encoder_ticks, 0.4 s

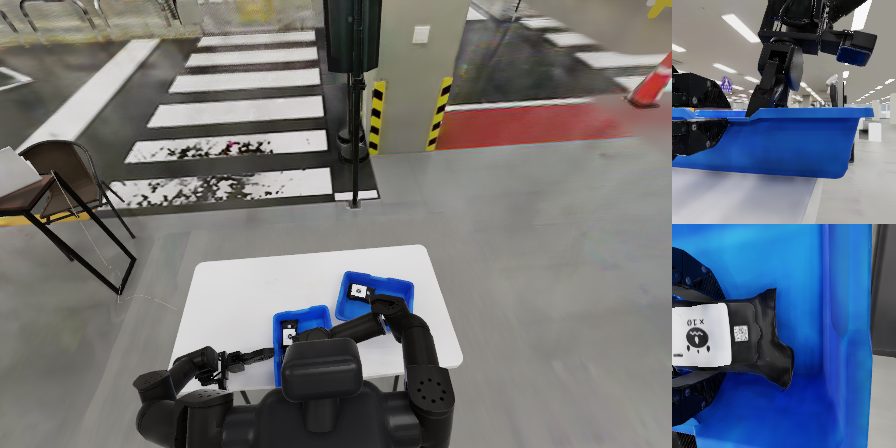R joints -70 -10 111 -98 41 7 59, 299 127 17, 18 22 -96, -11 97 21, 67. L joints -32 53 -69 -56 -85 -41 76, 314 210 74, 20 -98 0, 0 0 -100, 10. Camera -94 -43 1268, 66 -2 -75, -6 -100 -2
1255,1930,3311,938,2515,2133,2721,67,1680,2650,1260,1412,1077,1587,2918,10

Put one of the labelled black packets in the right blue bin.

1259,1925,3307,938,2514,2122,2719,26,1680,2650,1260,1412,1077,1587,2919,0
